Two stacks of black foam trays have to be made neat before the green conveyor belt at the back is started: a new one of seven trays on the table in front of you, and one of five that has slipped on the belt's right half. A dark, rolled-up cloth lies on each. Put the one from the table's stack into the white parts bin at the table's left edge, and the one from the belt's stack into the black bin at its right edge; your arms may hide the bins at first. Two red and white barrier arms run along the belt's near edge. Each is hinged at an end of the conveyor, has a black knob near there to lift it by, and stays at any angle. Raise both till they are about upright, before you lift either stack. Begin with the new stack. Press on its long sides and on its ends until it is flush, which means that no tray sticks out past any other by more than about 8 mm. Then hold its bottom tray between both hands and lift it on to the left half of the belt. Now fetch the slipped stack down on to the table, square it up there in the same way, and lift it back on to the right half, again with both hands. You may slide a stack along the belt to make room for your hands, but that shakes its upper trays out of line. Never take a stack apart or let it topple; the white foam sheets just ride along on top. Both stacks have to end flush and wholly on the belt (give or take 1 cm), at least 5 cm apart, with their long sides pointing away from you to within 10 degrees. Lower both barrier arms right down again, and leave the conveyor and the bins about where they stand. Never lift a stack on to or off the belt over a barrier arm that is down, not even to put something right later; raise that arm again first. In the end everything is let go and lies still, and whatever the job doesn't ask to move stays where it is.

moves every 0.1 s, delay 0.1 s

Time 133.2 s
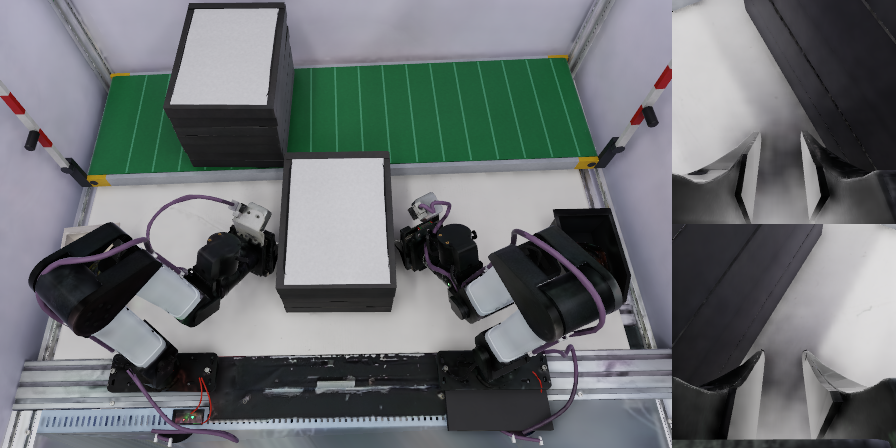C563 R524733365452540578587508549032 L457732365545541579588494453032

R499498502 L504496502
R499498501 L502497502
L502497502
L502498502
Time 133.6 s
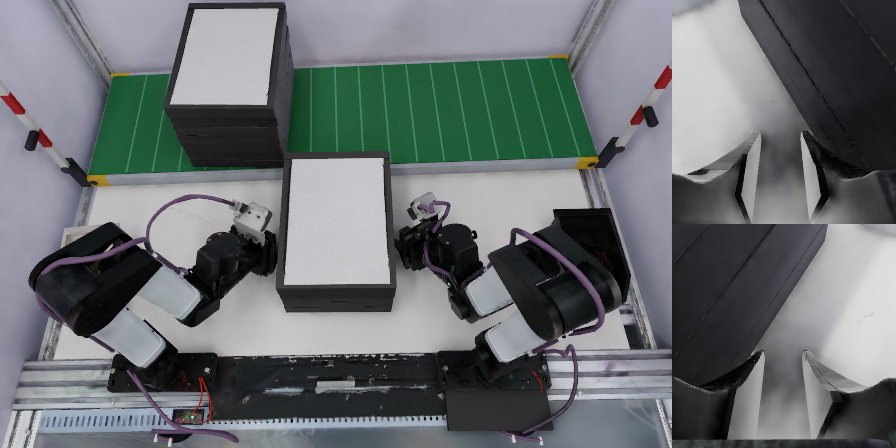C563 R523732366451539578586508550032 L458731365547540579587494452032

L502498502
L501498502
L501498502
hold
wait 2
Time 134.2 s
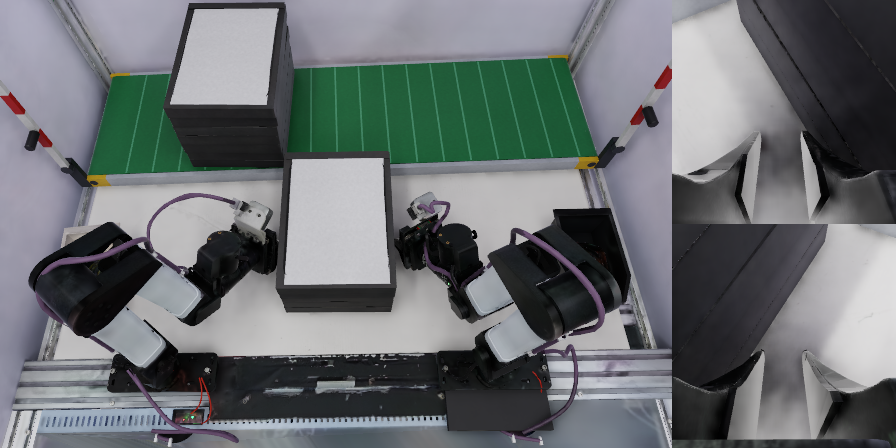C563 R523732366451539578586508550032 L459731366547540579587493452032

hold
hold
hold
hold
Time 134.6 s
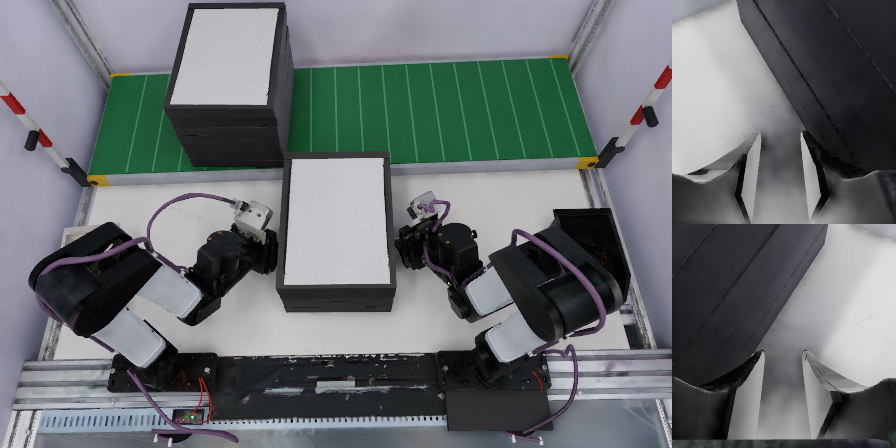C563 R523732366451539578586508550032 L459731366547540579587493452032

hold
hold
hold
R499500500500502501521 L502500501500502499522
